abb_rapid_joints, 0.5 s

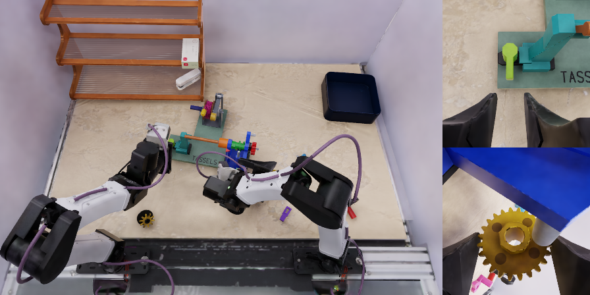R joints 62 110 54 -36 62 -6, 254 -148 56, 77 -43 -47, 48 -10 87, 76. L joints -28 73 23 20 -13 -8, 312 180 73, 84 -18 -51, -21 -98 1, 31. Camera -154 12 966, 48 -1 -88, 0 -100 1
T_ROB_R: MoveAbsJ [62.1,109.7,54.2,-36.5,62.4,-5.8], vmax, fine, tool0;
T_ROB_R: g_MoveTo 75.6;
T_ROB_L: MoveAbsJ [-27.6,72.7,22.5,19.6,-13.5,-7.9], vmax, fine, tool0;
T_ROB_L: g_MoveTo 31.4;

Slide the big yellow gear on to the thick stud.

T_ROB_R: MoveAbsJ [62.8,109.6,54.8,-37.3,70.4,-4.1], vmax, fine, tool0;
T_ROB_R: g_MoveTo 34.8;
T_ROB_L: g_MoveTo 31.8;
